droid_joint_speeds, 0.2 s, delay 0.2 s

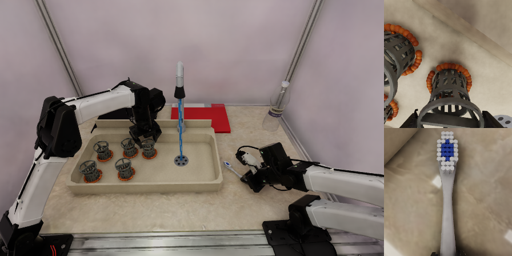R joints 24 53 12 -13 -8 -11, 197 -286 14, 48 36 -80, 60 -80 0, 13. L joints -41 134 124 -79 0 -72, 346 97 80, 1 -1 -100, 51 -86 1, 58. Camera -199 -35 638, 75 -7 -66, -7 -100 2

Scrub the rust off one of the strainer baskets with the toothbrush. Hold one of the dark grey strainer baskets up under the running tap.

[0.00, 0.00, 0.00, 0.00, 0.00, 0.00, 1.00, 0.01, 0.02, -0.01, 0.03, 0.00, 0.01, 0.81]
